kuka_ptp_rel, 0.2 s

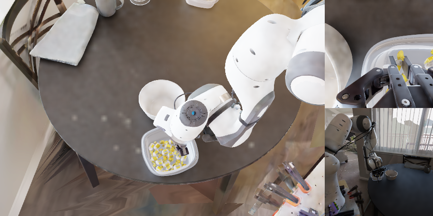R joints 20 40 -4 -123 -66 172 17, 520 176 18, 25 -12 -96, -87 40 -28, 16. Camera 163 580 1082, 38 -37 -85, -69 -72 0

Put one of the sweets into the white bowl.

PTP_REL {A1 0.53, A2 -0.60, A3 -0.23, A4 -0.44, A5 -0.28, A6 -0.30, A7 0.54}
GRIP(0.4)
